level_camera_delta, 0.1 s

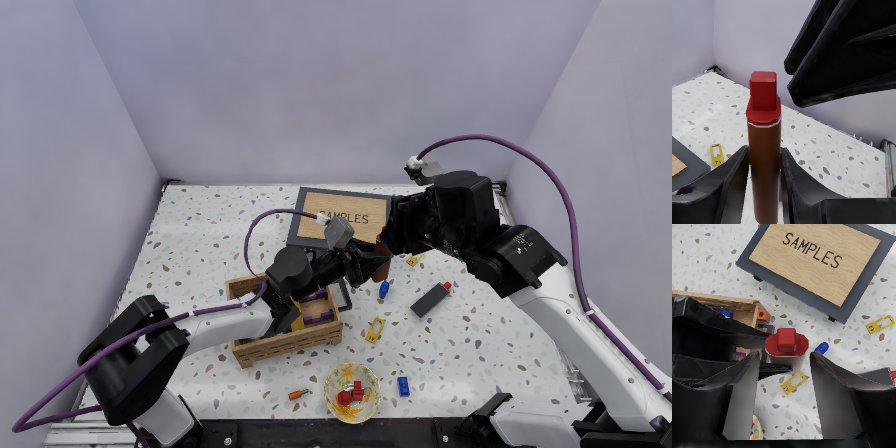R 118 534 412, -45 52 73, 89 15 43, 42. L 102 605 410, 87 -14 48, 45 -20 -87, 22. Camera 871, 2 78 62, 100 -2 0

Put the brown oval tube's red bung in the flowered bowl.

R497506507498501498499 L500500500500500500478
